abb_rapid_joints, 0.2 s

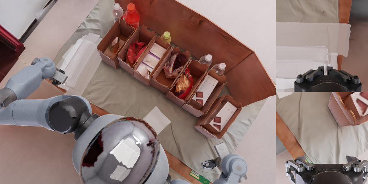R joints -86 50 38 118 -49 -41 -87, 231 -360 176, 1 0 -100, 87 -50 0, 103. L joints 119 -40 -49 -89 29 -4 44, 56 553 44, 2 0 -100, -98 -20 -2, 8. Camera 71 -4 1472, 15 12 -98, 63 -78 0
T_ROB_R: MoveAbsJ [-86.3,49.7,38.0,118.1,-48.7,-41.4,-87.3], vmax, fine, tool0;
T_ROB_R: g_MoveTo 102.9;
T_ROB_L: MoveAbsJ [118.7,-39.7,-48.7,-89.2,29.5,-3.6,44.1], vmax, fine, tool0;
T_ROB_L: g_MoveTo 8.4;

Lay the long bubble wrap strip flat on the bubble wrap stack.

T_ROB_R: g_MoveTo 103.2;
T_ROB_L: MoveAbsJ [117.5,-40.5,-46.4,-87.5,30.3,-3.4,43.4], vmax, fine, tool0;
T_ROB_L: g_MoveTo 35.8;
